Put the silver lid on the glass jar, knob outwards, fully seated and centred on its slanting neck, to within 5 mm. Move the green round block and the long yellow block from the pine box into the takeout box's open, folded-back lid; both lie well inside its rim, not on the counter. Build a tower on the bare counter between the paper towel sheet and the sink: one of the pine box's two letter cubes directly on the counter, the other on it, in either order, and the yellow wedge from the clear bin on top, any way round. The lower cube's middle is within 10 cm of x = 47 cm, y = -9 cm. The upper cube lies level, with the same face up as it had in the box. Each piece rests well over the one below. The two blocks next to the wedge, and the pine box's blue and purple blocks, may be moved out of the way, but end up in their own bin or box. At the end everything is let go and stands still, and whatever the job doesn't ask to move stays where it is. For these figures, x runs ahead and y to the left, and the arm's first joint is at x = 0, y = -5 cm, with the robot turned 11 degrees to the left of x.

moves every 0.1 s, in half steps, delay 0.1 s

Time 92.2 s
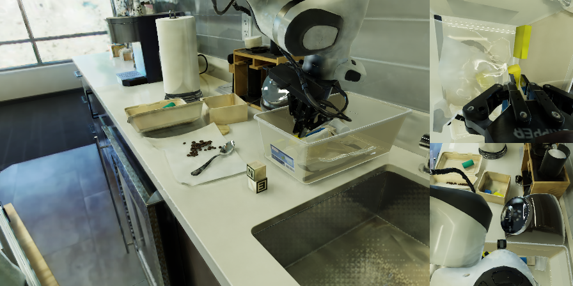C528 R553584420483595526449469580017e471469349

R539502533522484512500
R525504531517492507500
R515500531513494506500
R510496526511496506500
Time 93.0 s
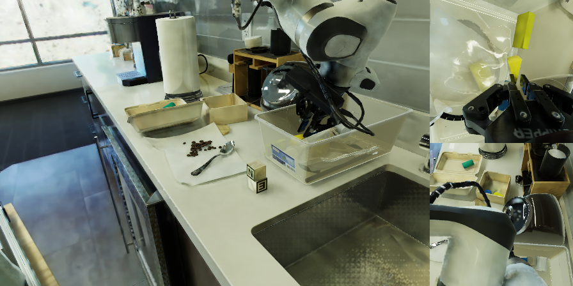C528 R557586424476591533446459573017e477478347

R509488506
R501494504
hold
R496502499
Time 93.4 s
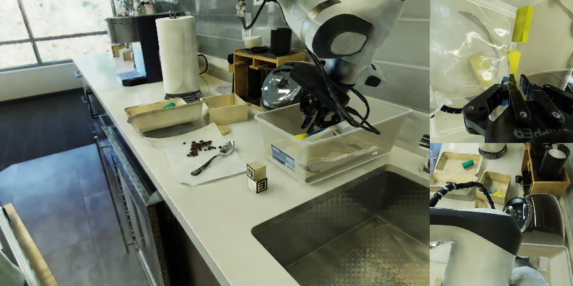C528 R558584424476591535446458573017e477478347

R496502497
R496502497
R496502497
R496502497
R496502497
R496502497
R498500498
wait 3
R501500494
R504500490
R504502490
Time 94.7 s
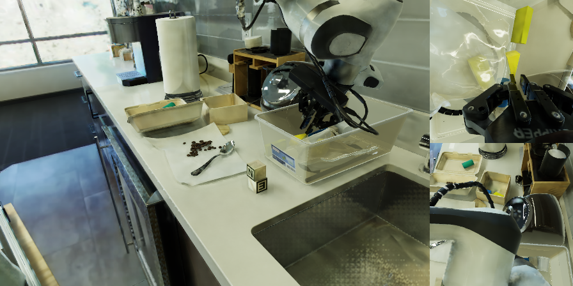C528 R558585424476591534446458573017e477479347

R501502492
R501504494
R499506496
R499508494
R497512493498500500500
R497514493
R495518493
R495516493
R497516493
R497516493
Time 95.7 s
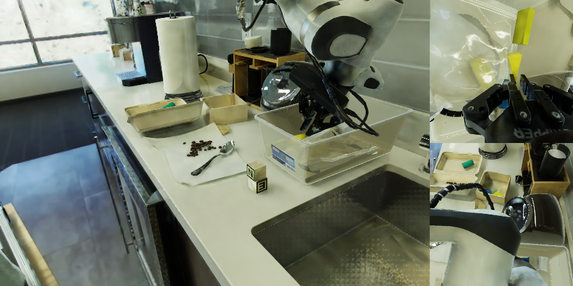C528 R557586423475591534446458573017e477479347

R501510496
R507506497
R507504497
R506504499
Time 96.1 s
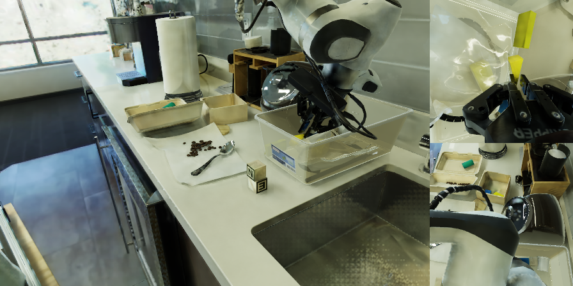C528 R557587423475591533446458573017e477479347

R504504499
R504502499
hold
hold
